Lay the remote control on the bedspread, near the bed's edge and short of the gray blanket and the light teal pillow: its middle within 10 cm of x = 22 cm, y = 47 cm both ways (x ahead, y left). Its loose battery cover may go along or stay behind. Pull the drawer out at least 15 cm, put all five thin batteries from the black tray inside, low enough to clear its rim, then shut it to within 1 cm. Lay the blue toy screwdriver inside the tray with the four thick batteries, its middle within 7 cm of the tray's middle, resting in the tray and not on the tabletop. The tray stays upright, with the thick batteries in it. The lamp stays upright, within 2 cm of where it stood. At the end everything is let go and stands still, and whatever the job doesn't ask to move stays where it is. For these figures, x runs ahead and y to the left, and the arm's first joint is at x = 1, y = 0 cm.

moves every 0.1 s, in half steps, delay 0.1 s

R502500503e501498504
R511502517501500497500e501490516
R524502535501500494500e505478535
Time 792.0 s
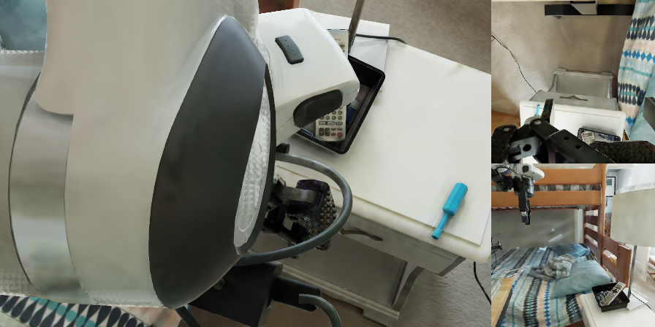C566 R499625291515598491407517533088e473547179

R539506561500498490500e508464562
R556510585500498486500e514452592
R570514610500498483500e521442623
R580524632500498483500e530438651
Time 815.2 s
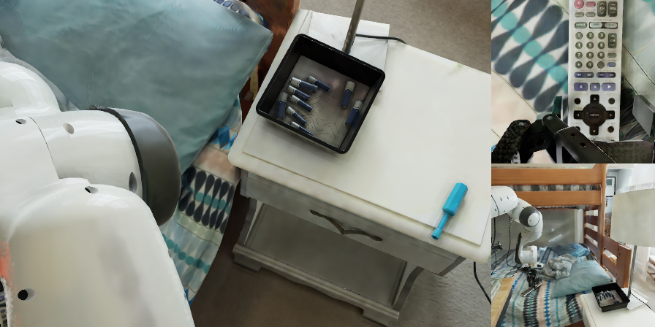C566 R398762311516598487407510464073e460608296

R503496498
R503496498
R503496498
R503496498
R503496498
R503496498
R503462498
R503426498
R527388501501500497500
R554362502502500492500
R589384502505500482460
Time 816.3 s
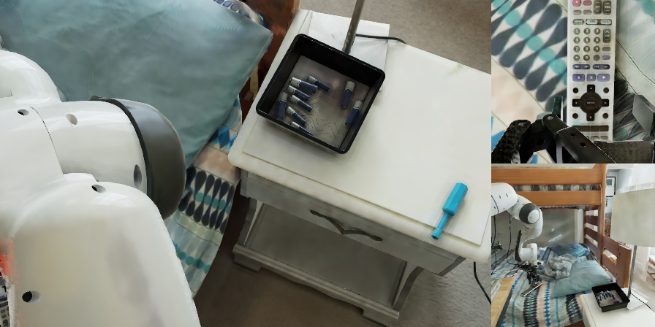C566 R398755313514598488407509464073e462603295

R611414499506500477460
R618444495508500476461
R596466492505500479471
R594476496505500479480
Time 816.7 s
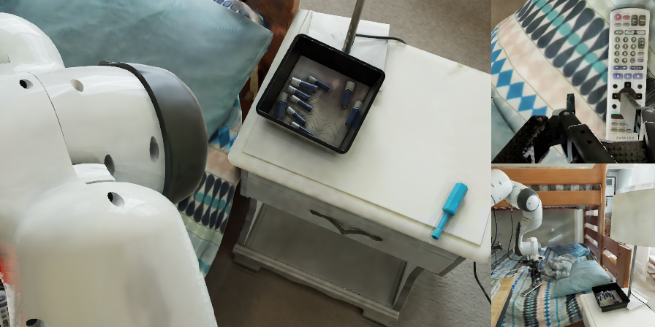C566 R411744315522597491408517465045e466590294

R596478502507500478491
R604478507509500477500
R587478506509500482500
R587474506509498482500
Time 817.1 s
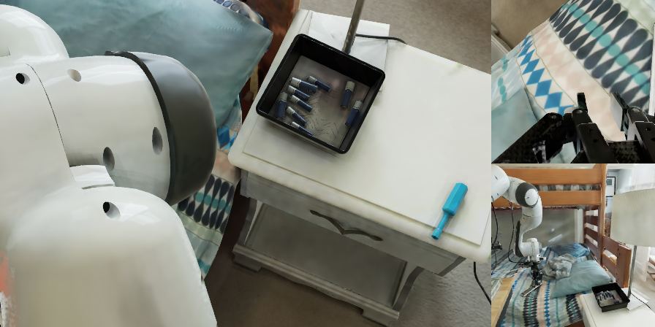C566 R424743316530595494410526466030e468586293

R591474508510498479500
R601472509509498477500
R583474509508500480500
R583474509508500480500
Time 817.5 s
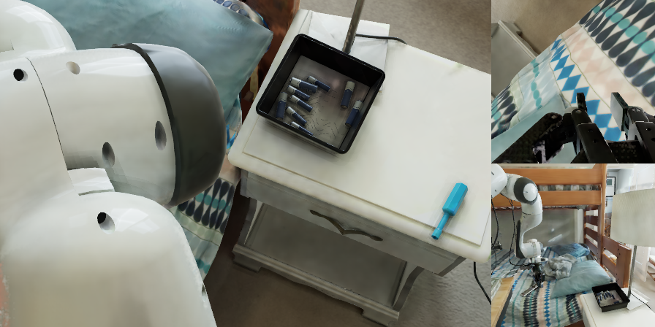C566 R436743318537593498412534467031e469583292

R589474510510498479500
R597474511511498478500
R581476508511498480500
R581476508510498479500
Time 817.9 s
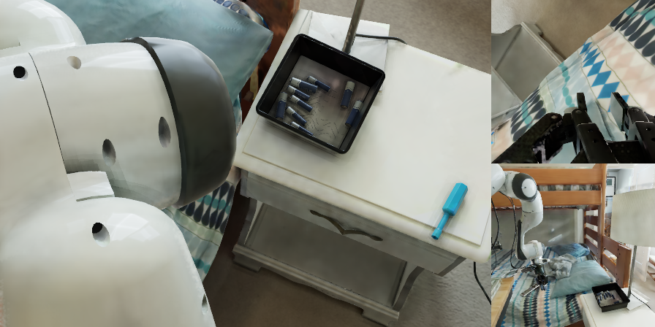C566 R449742320544590502415542469031e471580291

R584478510511498478500
R594480513510498476500
R576482511510498479500
R577486513510498479500
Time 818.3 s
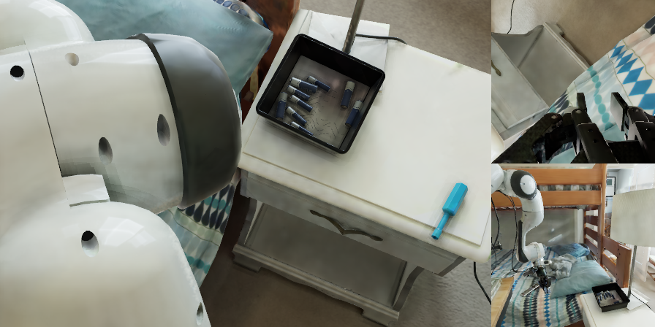C566 R461741322552586505419551471031e471579291

R579490514510498479500
R591494516511498478500
R573494511509498482500
R574504513509498482500
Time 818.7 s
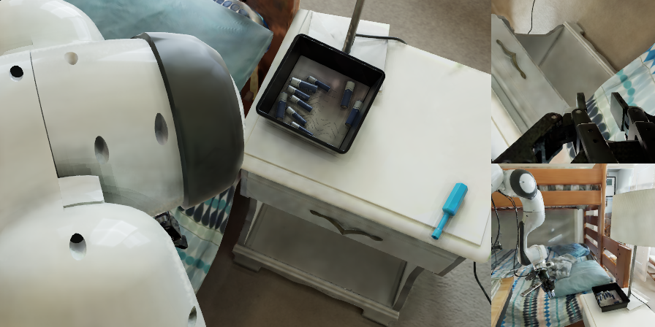C566 R472741324558581509423557473031e472579291

R575512514508498480500
R583520516510498479500
R568520514506500481500
R567528517508500483500
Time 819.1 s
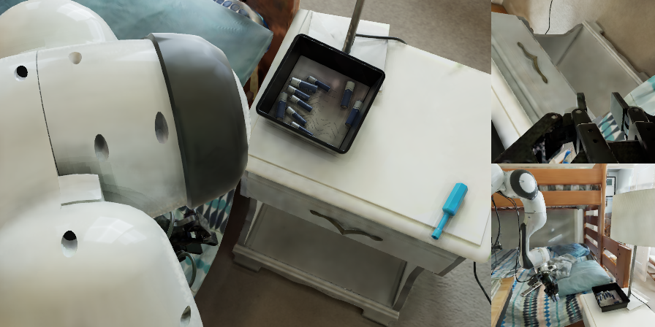C566 R486742325564576512428565475031e472581292

R569534523509498482500
R577540527510498479500
R563538525509498482500
R562542528509498482500
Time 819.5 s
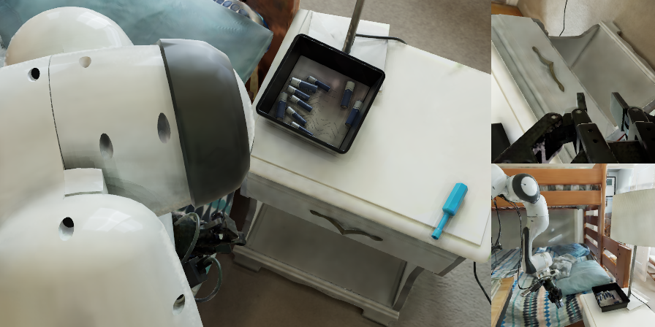C566 R496745326568572514432569477031e473585294

R566544530509498482500
R575548531510498479500
R560542527508498483500
R562544528508496483500
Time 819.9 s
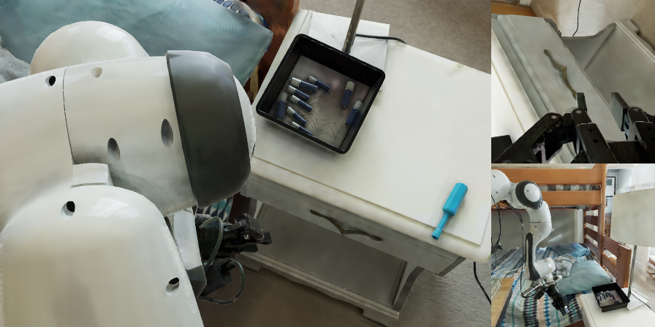C566 R508751329574566516437575481031e473593297

R566546530509496482500
R572546531511496480500
R562542528508498483500
R554540526508498483500
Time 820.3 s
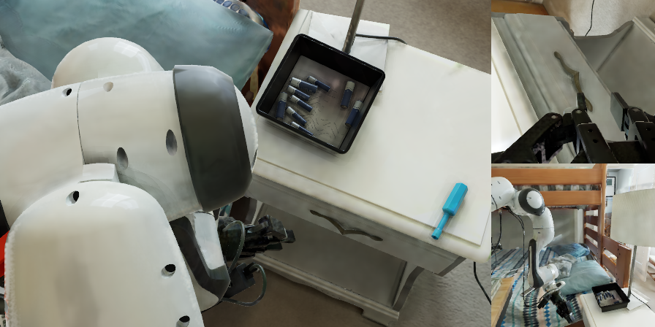C566 R517756331577561518442579482031e473600298

R546536524507498486500
R542532522507498486500
R538528520507498488500
R532526519505498489500
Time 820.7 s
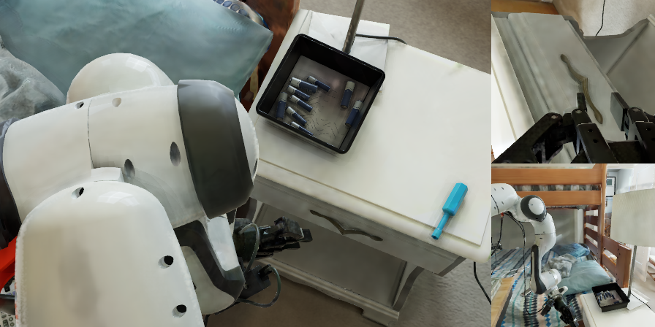C566 R525760333580556520446583485031e474607300

R527522518503498491500
R523518516504498492500
R520516515504498492500
R521516513504498492500
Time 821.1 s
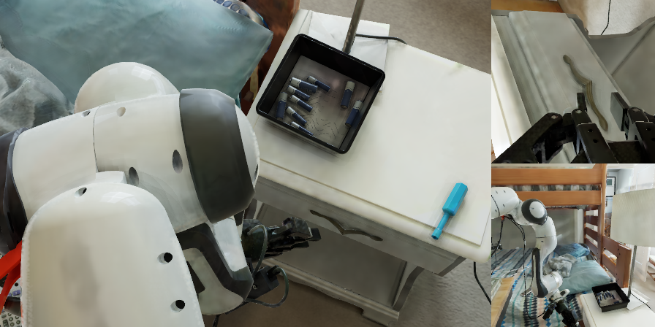C566 R529763334582553521449585486031e474611300

R521516513503500493500
R517514510503500493500
R511512509503500493500
R507510507
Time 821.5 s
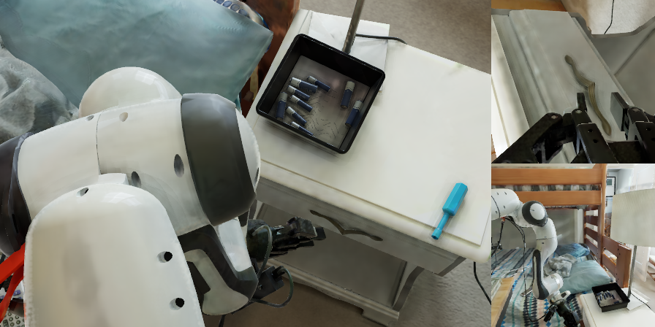C566 R531764335583552522450586486031e474614300

R505508507
R505506507
R505506507
R502506503
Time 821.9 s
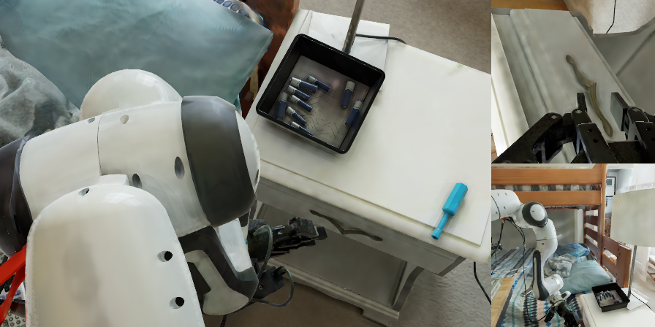C566 R532765335583551522451586487031e474615300

R499506503
R497504499
hold
hold
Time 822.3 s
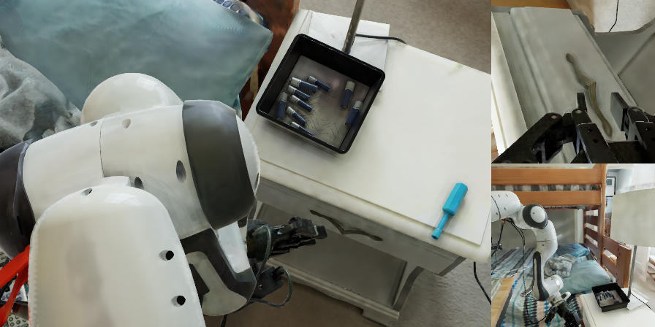C566 R532765336584549523452587487031e474616300

hold
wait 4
R521510510
R540522516
R553530522
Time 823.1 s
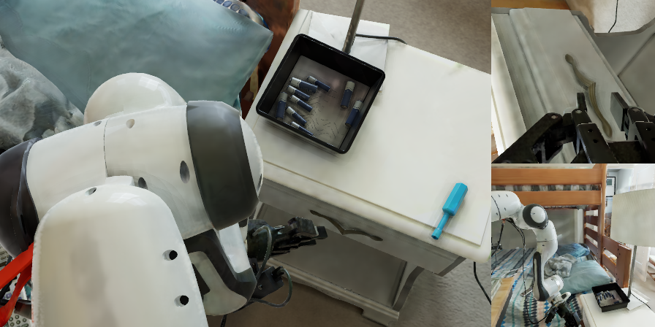C566 R533766336584549523452587488031e476617300

R546530517
R541534513
R531534513
R525532512497496502500
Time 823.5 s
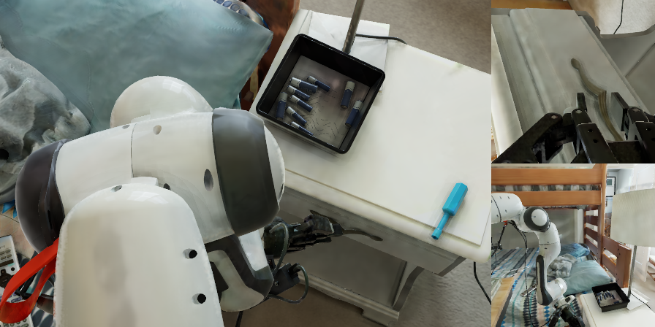C566 R540768338585548522453588489031e480620301

R522532511495496503500
R514526510496496505500
R513524508496496505500
R513522508496496505500
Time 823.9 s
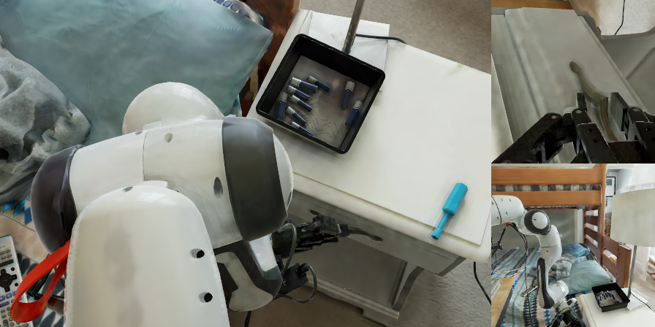C566 R543770339585548522453588489031e481623301

R514522507498496504500
R512520507498496504500
R511520505498496504500
R509520506498496504500
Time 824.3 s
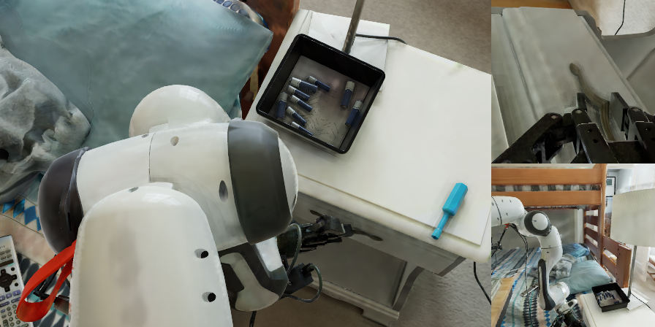C566 R545772339585548522453588489031e483624301

R506518505e512512499
R505516507e512510499
R502514503
R499512503
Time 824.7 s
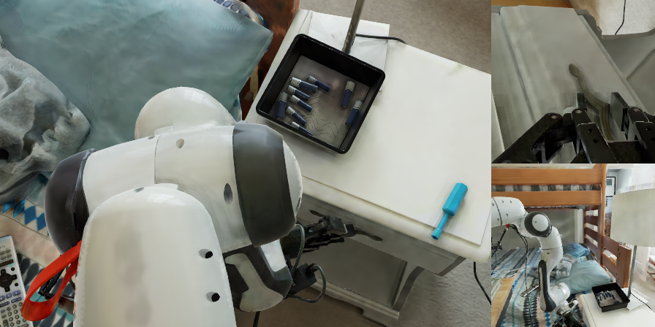C566 R546773339585548522453588488031e483625301

R498512504
R497510502
R497510502
R498508501
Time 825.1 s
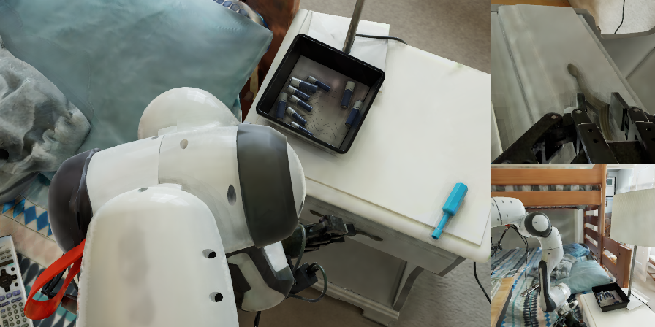C566 R546773340584549523453587488031e484626301

R500506500
hold
hold
hold
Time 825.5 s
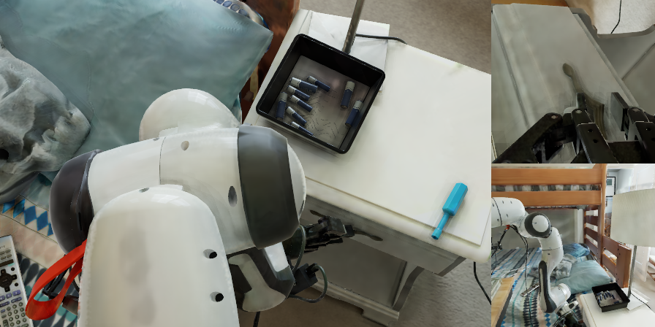C566 R546774340584550523452587487031e484626301

hold
hold
R501498502500500500469
R500498500500500500469
R500498500500500500472
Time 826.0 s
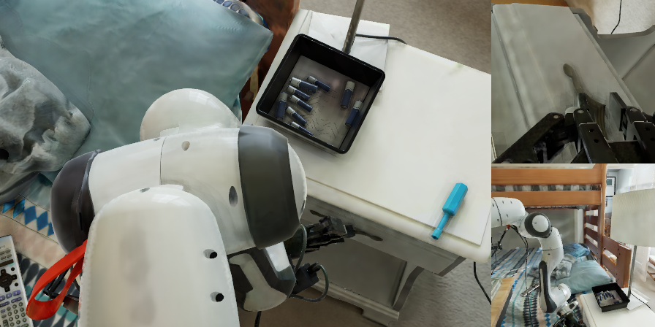C566 R546774340584550523452587487024e484626301

R500498500500500500481
R500498500500500500481
R500498500500500500481
R494498487
R488498475
R476498446
R464498418
R459498407
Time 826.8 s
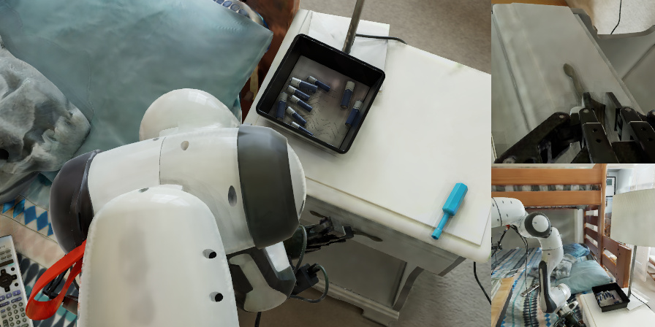C566 R546774339584550523452587487020e484626301

R453498392
R450498384
R451498386e474482498
R449498382e476482497
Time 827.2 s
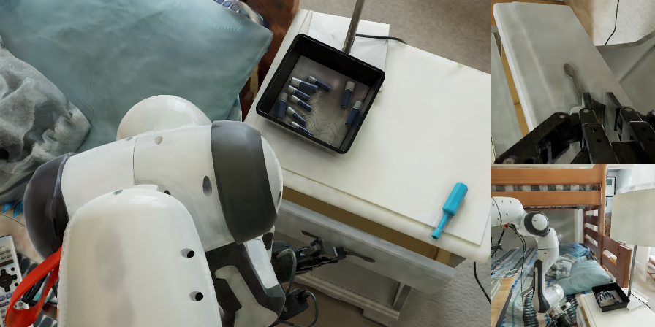C566 R541774328584549524453587487019e479625300

R448498381
R451498386
R452498387
R454498393
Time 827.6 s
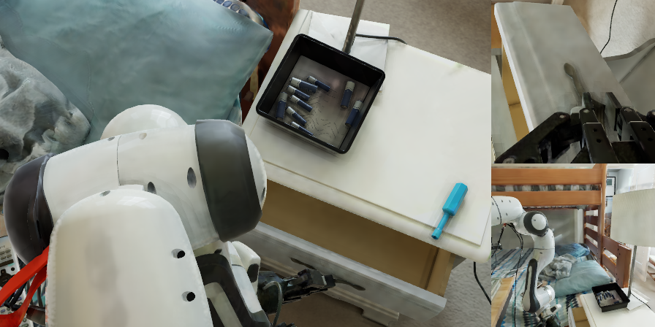C566 R536774315584549524453587487019e475624300

R458498403
R465498420
R470498431
R473498439
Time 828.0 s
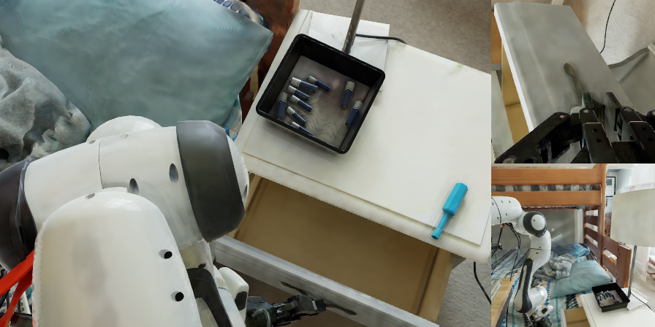C566 R532774305584549524453587486019e472624299

R475498442
R478498450
R484498462
R489498476
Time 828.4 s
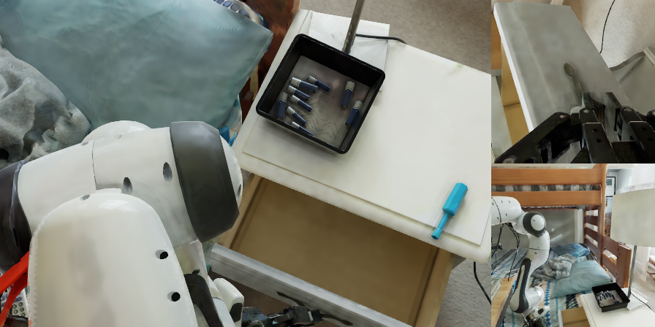C566 R530774301584549523453587486019e471624299

R493498486
R496498491
R497498495
R497498495
R497498495
R497498495
R497498495
R497498495
R497498495
R497498495
R497498495
R497498495
R497498495
R497498495
R497498495
R497498495
R497498495501502502514
R498496494500502500514
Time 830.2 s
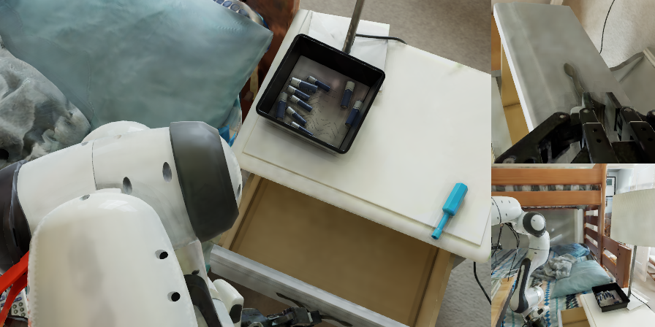C566 R530774301584549523452587487019e471623299

R498496494500502500514
R502494499499500498507
R478472510
R451454521
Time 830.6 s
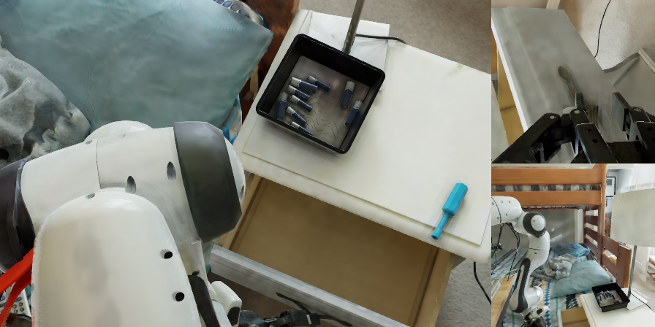C566 R528775300583551522451586487033e471622299

R442422525487500509500
R445394530474500518500
R461372529464502525500
R474360525458506531500
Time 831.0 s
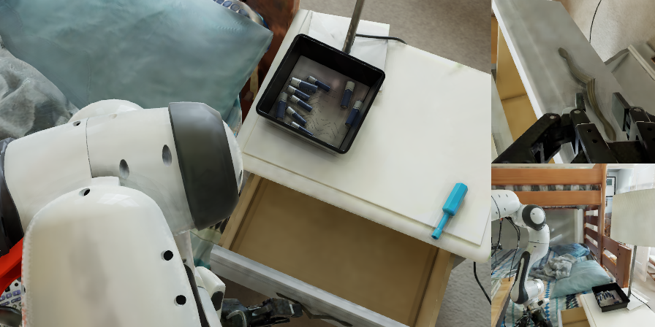C566 R520770303581556520446583485033e471615299

R487360531456504535500
R492366534457500537500
R501374558460488537492
R501382577464478536492
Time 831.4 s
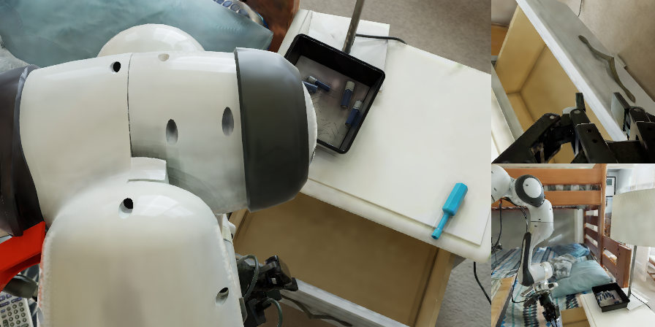C566 R516750310568573504431566470032e484587296

R506392598466470535494
R511398611469466536500
R510418607474468532500
R508436601476470529500
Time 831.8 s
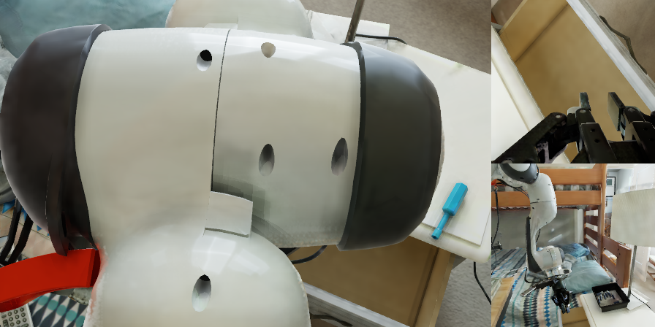C566 R518734325553585498425546453025e497571288

R507454595479472526500
R499476569484478518500
R497484574489480520500
R496486580492478520500
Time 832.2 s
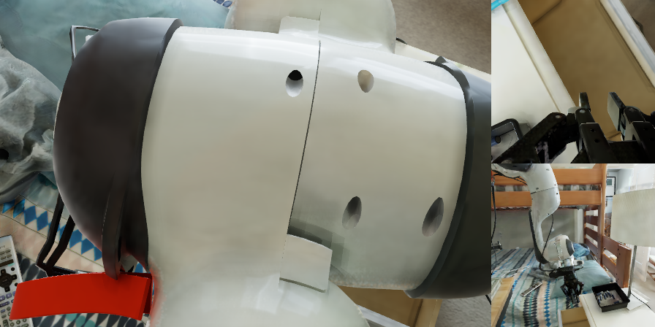C566 R521725336543590496425533443025e504566283

R499484595494478523500
R501488579495482518500
R503494585501482519500
R499502590504480519500
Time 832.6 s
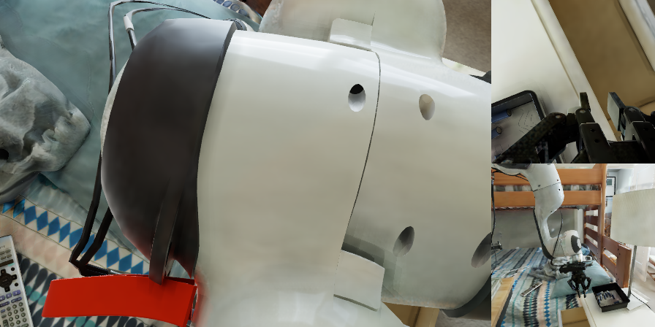C566 R522720347534594497428524435025e510566281

R497504602506478523500
R497512587504482519500
R497518592505482521500
R494522598506482523500
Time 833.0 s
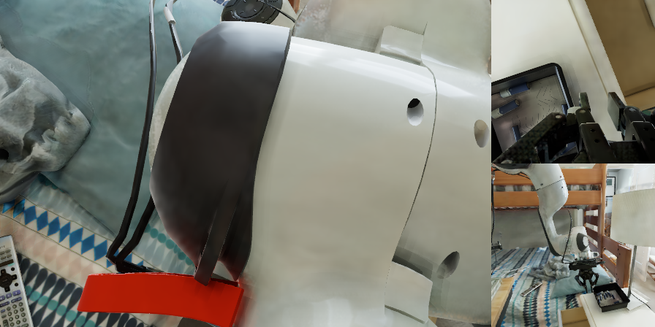C566 R524717358526597502431520431025e516567281

R494522608507480524500
R494524594505484521500
R494526587505484521500
R491528579504486519500
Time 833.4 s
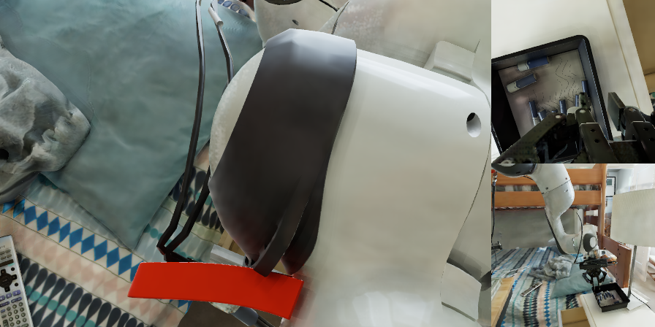C566 R525716370516598507434516427025e522572281

R488526571504486517500
R490526563502488513500
R488526554501490512500
R487526545500490510500
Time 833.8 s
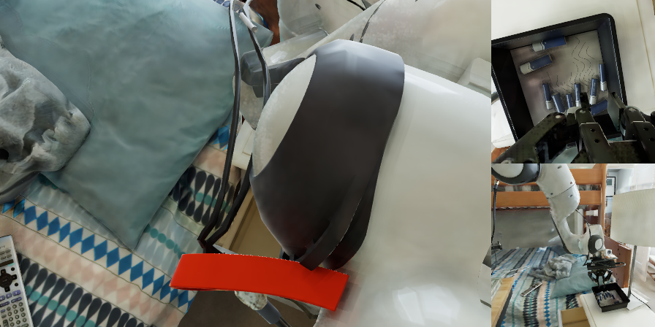C566 R526716378509599511436515424025e526577282

R487524538498492508500
R488524535498492508500
R488524532497492507500
R489524530496492508500
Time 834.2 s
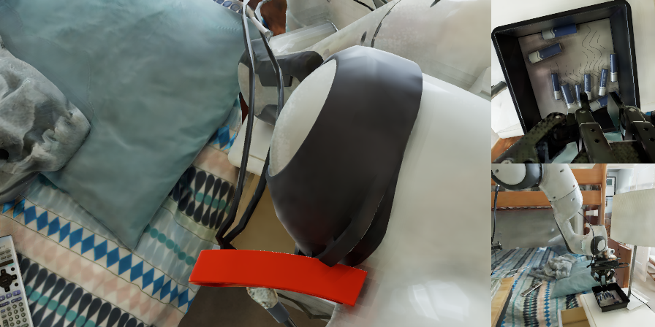C566 R526716383506599514438514423025e528580283

R488524525495494506500
R486524519495494506500
R486524515495494503500
R485524510495494503500
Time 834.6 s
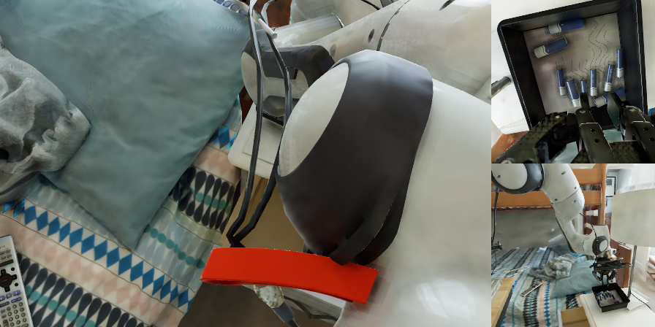C566 R526716385504599514438513423025e529582283

R486524507495496503500
R486522507495496503500
R488520508
R491516508
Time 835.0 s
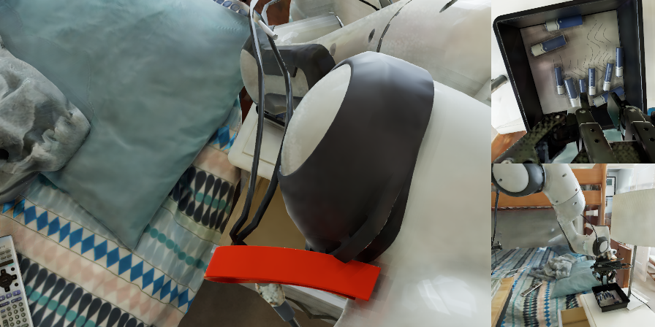C566 R525717385503599513439512422025e530583284

R495508506
R498502504
hold
R502496499
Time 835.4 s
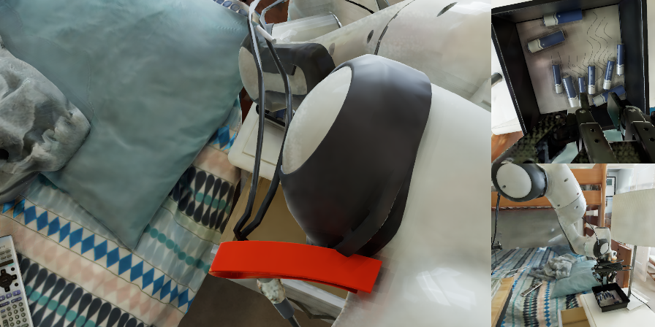C566 R525719386501599512440510421025e530586285

R503496498
R502498496
R504498495
R504498495
R502498496
R502496496
R501496497
